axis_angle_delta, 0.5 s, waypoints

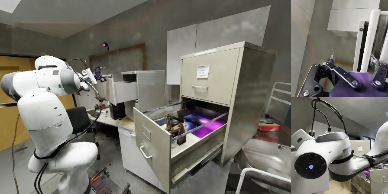R 518 348 679, 89 -34 30, 28 -12 -95, 83. Camera -86 -495 639, 81 54 -24, 54 -84 -5

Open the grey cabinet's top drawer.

position: -4.4 1.1 2.9; rotation: -0.03 -0.98 0.21 3.0
